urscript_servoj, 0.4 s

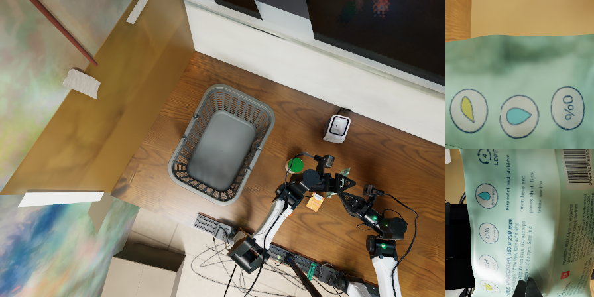R joints 14 76 51 18 -56 84, 321 -14 333, 32 95 -8, 1 -9 -100, 0. L joints -19 86 62 14 50 -81, 363 -12 330, 35 -93 -12, 2 -12 99, 88. Camera 180 396 1390, 13 5 -99, 37 -93 0
servoj([0.2462, 1.3295, 0.8971, 0.3157, -0.9860, 1.4617]) # right
rq_move(255) # right
servoj([-0.3327, 1.5051, 1.0779, 0.2421, 0.8808, -1.4126]) # left
rq_move(23) # left

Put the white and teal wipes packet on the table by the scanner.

servoj([-0.3311, 1.5080, 1.0604, 0.2654, 0.8746, -1.4139]) # left
rq_move(55) # left
